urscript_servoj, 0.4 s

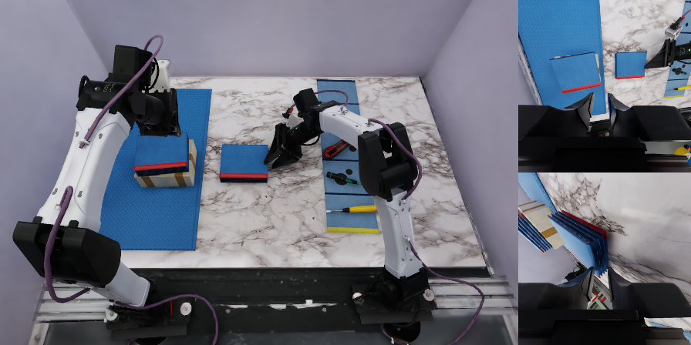R joints 20 135 104 -42 -41 32, 404 -28 39, -3 70 -71, -12 -71 -69, 27. L joints -10 94 100 -61 5 -8, 374 226 251, 54 -17 -82, -11 -98 14, 26. Camera -94 40 851, 49 -3 -87, -6 -100 0
servoj([0.3436, 2.3555, 1.8078, -0.7245, -0.7228, 0.5508]) # right
rq_move(171) # right
servoj([-0.1727, 1.6372, 1.7537, -1.0721, 0.0948, -0.1344]) # left
rq_move(172) # left

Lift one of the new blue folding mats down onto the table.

servoj([0.3014, 2.3992, 1.9171, -0.6729, -0.7342, 0.5587]) # right
rq_move(175) # right
servoj([-0.2061, 1.8671, 1.8934, -1.1378, 0.2002, -0.1800]) # left
rq_move(201) # left
